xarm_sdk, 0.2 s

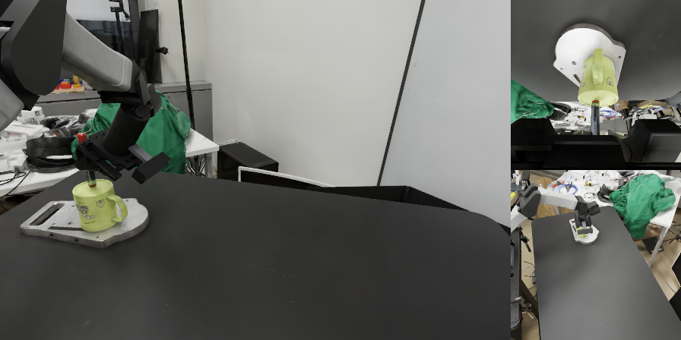R 509 194 183, 7 58 -81, -99 10 -2, 46. Camera -21 -287 464, 89 17 -43, 20 -98 4
arm.set_servo_cartesian([508.7, 194.1, 183.0, -178.9, 36.0, -95.2])
arm.set_gripper_position(531)

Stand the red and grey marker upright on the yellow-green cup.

arm.set_servo_cartesian([506.6, 180.6, 189.3, -179.0, 36.1, -95.3])
arm.set_gripper_position(850)
